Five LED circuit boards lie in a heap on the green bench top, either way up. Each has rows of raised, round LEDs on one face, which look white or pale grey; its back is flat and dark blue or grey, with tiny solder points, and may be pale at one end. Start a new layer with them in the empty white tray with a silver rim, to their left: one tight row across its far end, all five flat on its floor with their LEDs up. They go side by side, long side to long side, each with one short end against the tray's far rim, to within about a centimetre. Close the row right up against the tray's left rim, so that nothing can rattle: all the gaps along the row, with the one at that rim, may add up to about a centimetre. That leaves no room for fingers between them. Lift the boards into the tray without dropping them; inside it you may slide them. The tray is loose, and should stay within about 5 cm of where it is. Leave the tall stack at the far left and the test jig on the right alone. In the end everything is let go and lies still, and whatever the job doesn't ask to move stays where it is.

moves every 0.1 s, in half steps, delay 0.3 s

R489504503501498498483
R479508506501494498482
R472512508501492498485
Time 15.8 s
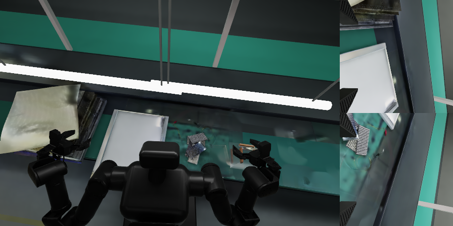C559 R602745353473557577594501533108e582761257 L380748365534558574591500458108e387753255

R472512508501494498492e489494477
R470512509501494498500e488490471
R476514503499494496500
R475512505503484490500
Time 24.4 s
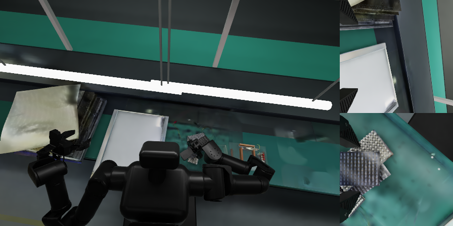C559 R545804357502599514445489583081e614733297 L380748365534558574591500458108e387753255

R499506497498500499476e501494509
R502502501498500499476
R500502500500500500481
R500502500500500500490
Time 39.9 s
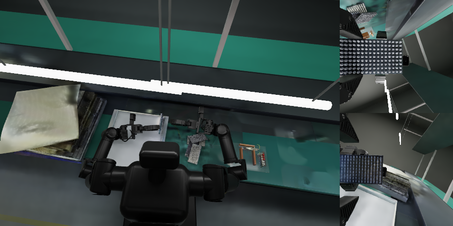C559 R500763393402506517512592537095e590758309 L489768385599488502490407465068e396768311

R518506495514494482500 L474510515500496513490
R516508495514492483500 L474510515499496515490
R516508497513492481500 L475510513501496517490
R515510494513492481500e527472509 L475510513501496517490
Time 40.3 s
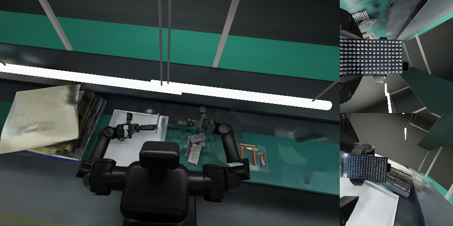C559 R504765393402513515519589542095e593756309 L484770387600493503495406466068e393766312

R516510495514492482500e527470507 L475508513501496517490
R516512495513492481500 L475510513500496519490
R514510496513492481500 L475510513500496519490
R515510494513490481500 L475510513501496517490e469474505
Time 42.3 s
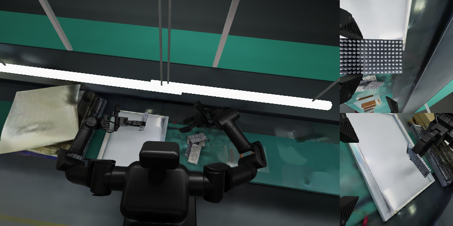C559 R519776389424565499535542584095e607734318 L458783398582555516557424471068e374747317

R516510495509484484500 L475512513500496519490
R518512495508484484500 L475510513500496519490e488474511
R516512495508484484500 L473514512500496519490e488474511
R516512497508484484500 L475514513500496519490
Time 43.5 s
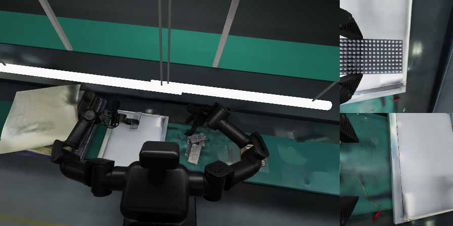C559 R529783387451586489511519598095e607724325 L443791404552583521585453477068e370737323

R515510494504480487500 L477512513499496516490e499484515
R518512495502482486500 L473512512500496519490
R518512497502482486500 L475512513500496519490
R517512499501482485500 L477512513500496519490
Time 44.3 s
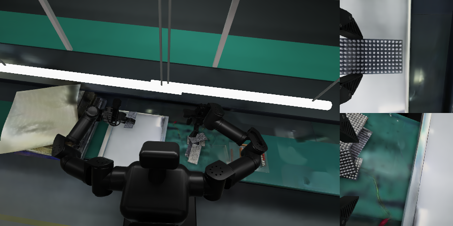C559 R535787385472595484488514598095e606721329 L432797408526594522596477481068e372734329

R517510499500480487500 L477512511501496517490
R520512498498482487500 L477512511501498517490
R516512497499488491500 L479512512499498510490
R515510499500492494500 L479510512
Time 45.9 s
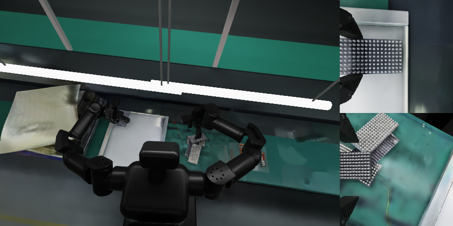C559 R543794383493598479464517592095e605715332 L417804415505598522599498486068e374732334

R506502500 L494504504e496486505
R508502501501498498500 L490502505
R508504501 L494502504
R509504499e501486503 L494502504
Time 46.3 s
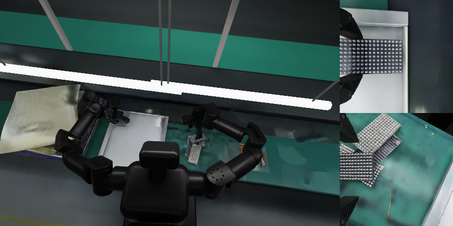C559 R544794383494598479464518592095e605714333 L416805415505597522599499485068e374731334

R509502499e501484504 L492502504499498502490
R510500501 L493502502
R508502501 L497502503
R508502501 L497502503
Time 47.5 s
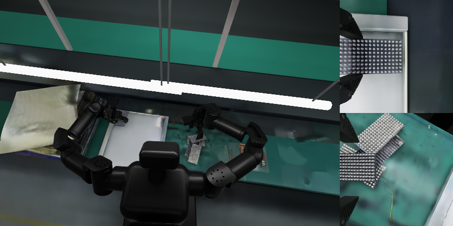C559 R546795383495598479463518591095e606712332 L413806416504598522599500486068e373728335

hold
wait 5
R499510496499498497486 L499510502
R499520491499498497486 L498520506
R496526488499498497488 L501530503
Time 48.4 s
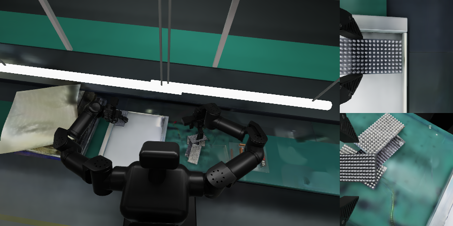C559 R547795383495598479463518591095e606711333 L413806417503598522599500486068e373728335

R496530486499500497495 L503532499
R494530485 L503532497
R494530487 L503524499
R493528489 L504518501
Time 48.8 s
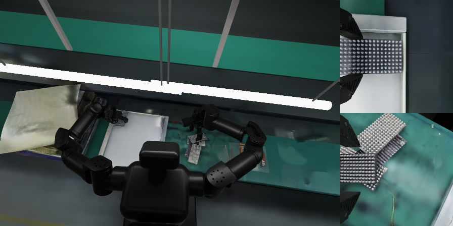C559 R547799382497598479463519591081e605712333 L412809418503597523599500486068e374729335

R494520492 L501512503
R497514495 L502508501
R497512497 L502504501500500500514
R497514495 L503502499500502500508
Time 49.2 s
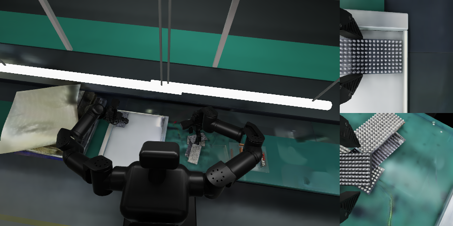C559 R546804380498598478463519591081e605713333 L412814418503597522599500486068e375731336

R497510495500498500476 L503502499498502499506
R497506497500500500476 L503502497
R496502499499500502480
R497502497497500501490
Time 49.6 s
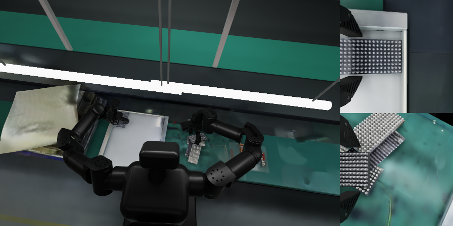C559 R546806380498598478463519591079e604714333 L412814419503597522599500486075e375731336

R497502497500500500490
R497502497500500500490
R497502497 L501498509496498513500
L499492521492496525500
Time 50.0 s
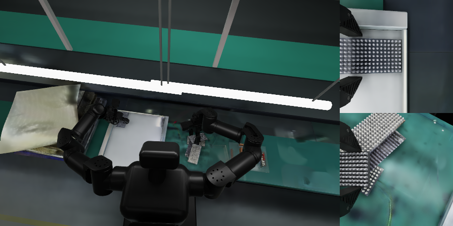C559 R546806380498598478463520591067e604714333 L413814419503598522599500486075e376731337

L507490523493496521500
L498492520497496516500
L496496513498498514500
R499498497 L500494513496498511500
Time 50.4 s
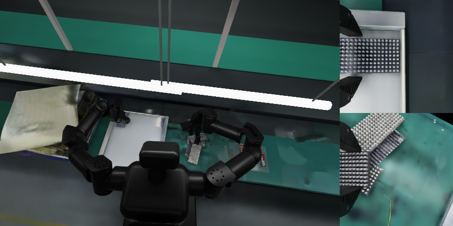C559 R546806380498598478463519591067e604714333 L413814421492598518599510487075e381732342

R499494497 L500494513497498510500e522484524
R499486497 L488496511e506480515
R500480500 L472498508
R504482508 L473498506
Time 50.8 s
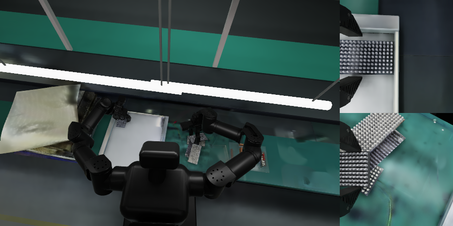C559 R546806379498598478463519591067e604714333 L413813423483597515598519488075e386731347

R503480509 L473498504
R504478508 L473498504
R503478509 L472500503
R505482510 L478500503
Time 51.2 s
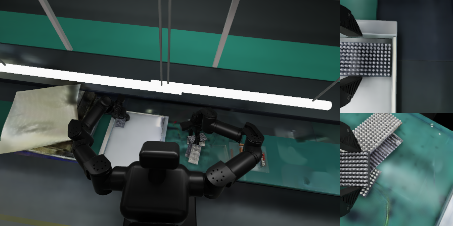C559 R545804378498597477462521590067e605714333 L410812424482597515597520488075e387729348

R504484508 L482498503
R504484508 L489496501e495484503
R504484508 L494492500e495484503
R504482508 L496482501499500502516
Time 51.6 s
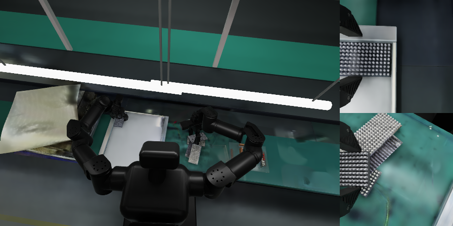C559 R545802378498597477462521590067e605713333 L407813425482597515597519488075e386728348

R504478508 L497474501499500502516
R503478509 L497472503502498501513
R503478509 L497472501502498501506
R504476508 L497468501
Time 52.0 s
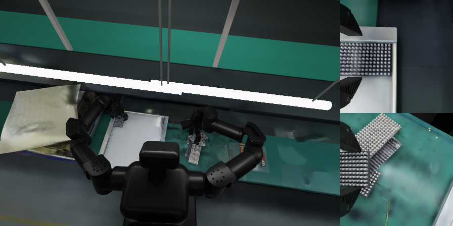C559 R545800378498597477462521590067e605712333 L407810425482597514597520488081e385725348

R504478508 L499470504
R503484509 L497482503
R504490508 L497494503e497488501
R504492508 Le497490501
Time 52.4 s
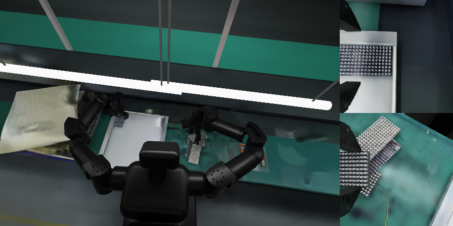C559 R545797378498597477462521590067e606711333 L407805424482597514597520489091e384724348

R504492508 L496498501
R504492508
R504494508
R503496505
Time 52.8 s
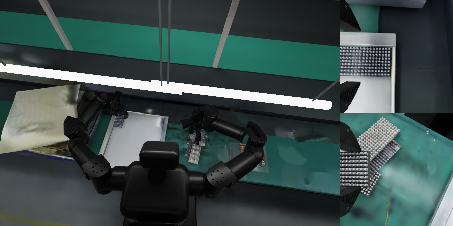C559 R545796378498597477462521590067e606711333 L407804425481597515597520489091e384722349

R503498503
R501498503
hold
hold
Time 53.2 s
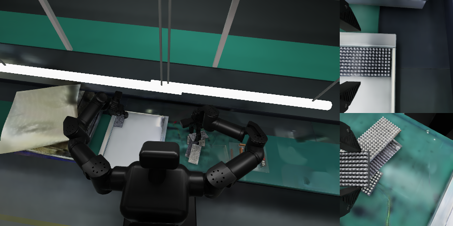C559 R545796379498597478463520591067e606710333 L407804425481597515597520489091e384722348

hold
R494494504500498500490 L505494491
R487488508502496501490 L511490480
R481486513504494501490 L510490476
R480486510503494503490 L511492474
R480486510501494503490 L511490474
R482486511 L511492474
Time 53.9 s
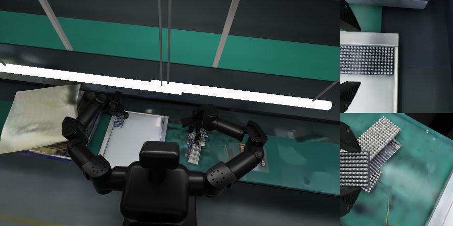C559 R544794380498598478462519590067e605710333 L408802422482597515597520489091e382722347

R482486511508488502490 L510492476498502499500
R482486509513478506490 L511490474
R485488508515472507490 L509490473496500499500
R489490509513474504490 L511490474494500498500e490482497
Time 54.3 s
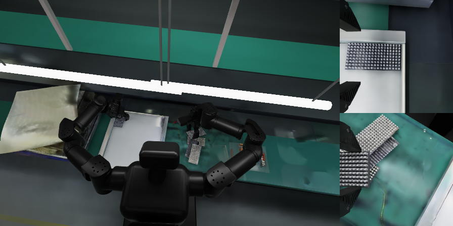C559 R541791382498598480457517589067e604709335 L410800417482597515597520489091e378722344

R489492507513474504490 L510490476494500500500e492478499
R490494505513474504490 L509486478494502500500
R492496504511474504490 L507488477492502498500
R492494504512474502490 L507488477492500498500
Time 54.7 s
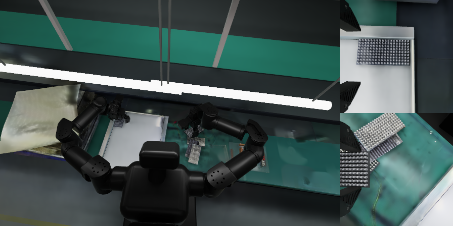C559 R538789384497599489441507581067e605708334 L412798412483598511598518489091e376720342

R492494506512474502490 L508488475494500498500
R491494503512472502490 L510490476494500498500e492476498
R492494504512472502490 L508488475494500498500e492472499
R492494506513472500490 L507486477494502498500
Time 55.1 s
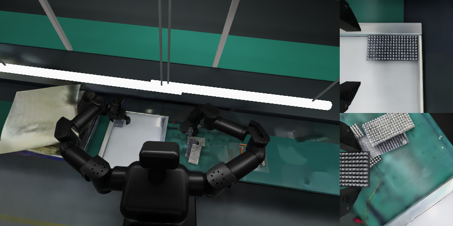C559 R536787385496600498427498568067e607708332 L415796407485599506598516487091e375718342

R490494505513474500490 L507488477494502498500
R488494504511474499490 L510488476494500498500
R491494503511472499490 L510488476495500496500
R490494505511472499490 L509488478e491474495
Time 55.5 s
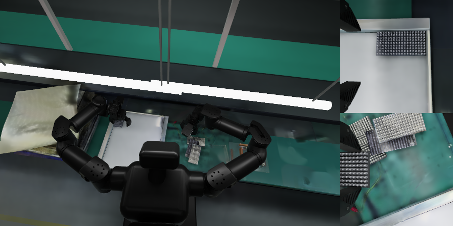C559 R534785387495600506415492552067e607707331 L417793402487599502598513486091e374714341

R490494505511472497490 L507488477496502499500e491468495
R489492507511472497490 L510486476
R487492506509472497490 L510488476499502497500
R489494507509474497490 L510488476497502495500
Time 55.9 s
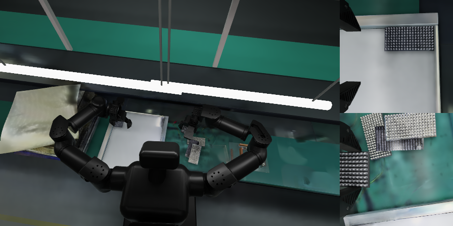C559 R532784388494599514406489533067e607706331 L419791397489599498598510486091e372712340

R489494507509472497490e494506506 L509488478
R490494505510472495490e493508508 L509488478e490476491
R485492506510472495490 L511488474499502497500e490474491
R485492506509472497490 L508486475
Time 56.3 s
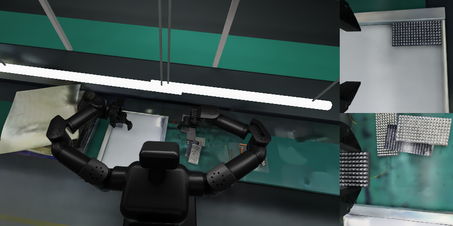C559 R530782389493598520401490512067e606705333 L421789392492600496599508485091e370709338

R487490508509472497490 L510488476501502498500
R489490509510474495490 L512488477501502498500
R485490508509472492490 L512488477501502496500
R485490506509472492490 L511486478e492482487
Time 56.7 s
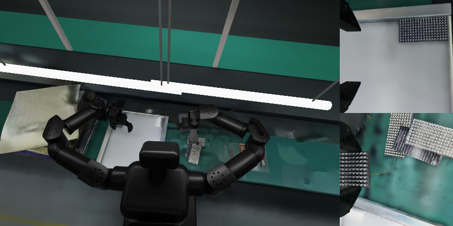C559 R528780390492596525401493491067e605705335 L423787387493600495599506484091e368706335

R485490508509472492490 L515486480503504497500e493480489
R487490508509472492490 L515486480
R487490508509472492490 L516490478503502499500
R487490508509472492490e485504514 L518490478503502497500
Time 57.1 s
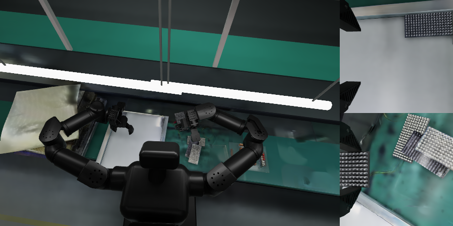C559 R525779391491595530404500472067e602703337 L426784382495600496598504483091e366704332

R485490508509472492490e484504516 L521490482503504497500
R484492505507474492490 L522488484505504497500
R486492504505474491490 L523490487505504497500
R485488506507472492490 L523490489505504497500e499484497
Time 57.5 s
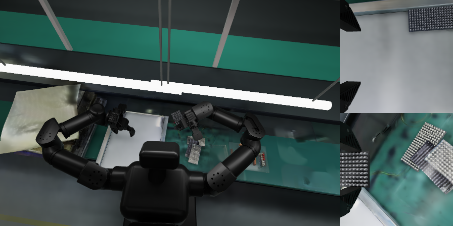C559 R523776393490593535412508453067e599702341 L429782377497600498598503481091e365703330

R487488508508472490490 L526492492507504498500e502482501
R485490508508472490490 L526492492506504500500
R485490508508472490490 L530494491506504500500
R485490506506472489490 L530494493507506498500
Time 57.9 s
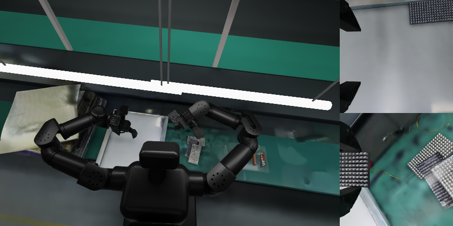C559 R521775394490592537423517438067e596701344 L434781375499600501598501480091e364702329

R485488506506472489490 L529496495507506498500
R485488508506474489490 L532496498509504499500
R485488506506474489490 L534498499509506499500
R484490505504472489490 L532498498509506499500
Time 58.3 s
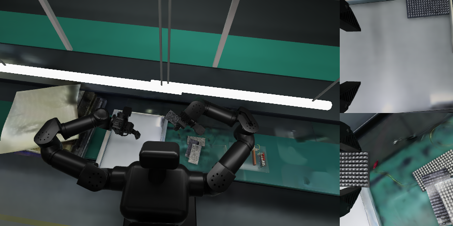C559 R519773396489591540439526425067e591700347 L439780373500600505597501477091e365701330

R484490505504472489490e479476512 L531498502509506499500
R484492503504472489490e480472510 L533498502509506497500
R490488505504472487490 L532500504509506497500
R487490502504472487490 L531500502509506499500
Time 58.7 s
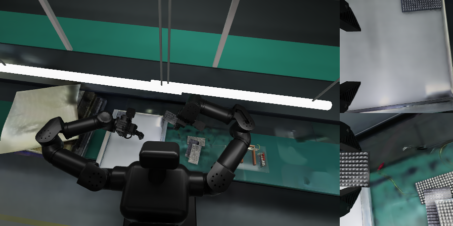C559 R516771397489590541457533416067e587698350 L445779373501599511597502475091e366700331

R482490503504472489490 L533500502511506499500
R484494499501472490490e489462503 L531500502511506499500
R491494501502484492490e494452498 L521500501507506498500e509488511
R499494504503486490490 L518500502507506498500e507488511
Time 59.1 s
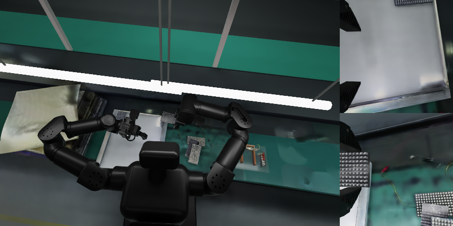C559 R514769399489590542477538411067e583695352 L451779374503598518596503472091e368700334

R495496503501482490490 L520498504508504501500
R494496500501482490490 L521500501506504500500
R496498501501484492490e488442492 L518500502506504500500
R495498503501484492490e487438489 L516500501506504500500
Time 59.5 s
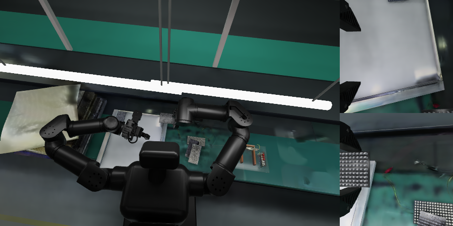C559 R512767400488590541491540409067e582688352 L455779375504597524595503469091e369699336

R502494507503486490490 L517500499506504500500
R499496504502488492490 L515500501506504500500
R498500499500488494490 L515500501506504500500
R498500499500490494490e487466494 L514500502506504500500
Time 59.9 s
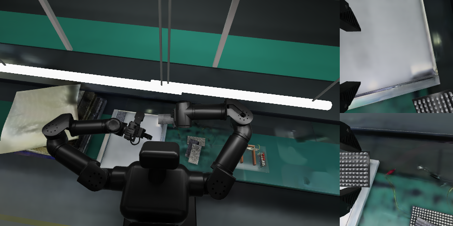C559 R510766400487591541504541409067e580679351 L459779375505596528594504467091e371699338

R500500500500490494490e487466494 L512500502504504499500
R501498504500492494490 L510500501504502501500
R501500503499492496490 L510500501504502499500
R497500501499492496490 L511500499
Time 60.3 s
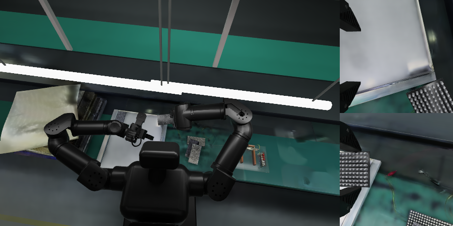C559 R509766400487591540513542410067e578674350 L461779375506595532594506466091e372699339

L509502499502502501500e506490506
R500502500499496496490 L508500501504502501500e508488507
R500502500499496496490 L506500502
R500502500501496498490 L506500500504502499500
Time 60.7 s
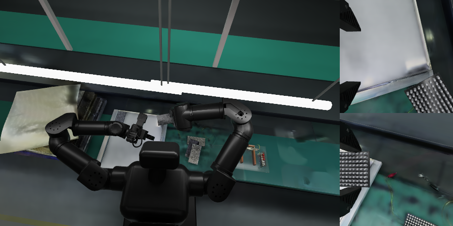C559 R508765401488591540519541411067e577671349 L463779375506594534594506465091e373699340

R500502500501496498490 L508500501
R502502501499496497490 L507500498
R502502501499494497490 L506500500502504501500
R500502500499494497490 L506500502
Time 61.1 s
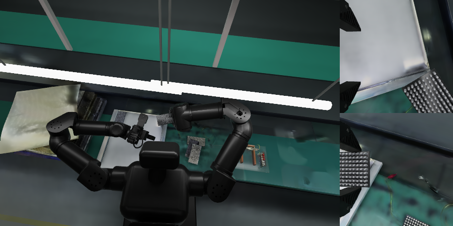C559 R508765401488591540523542412067e576670349 L464779376506593536593507465091e373698341

R502502501 L508500501504502501500
R502500501499496496490 L508500501
R500500500499496496490 L507502498503502499500e505490504
R499502502501496496490 L506502500e505488504
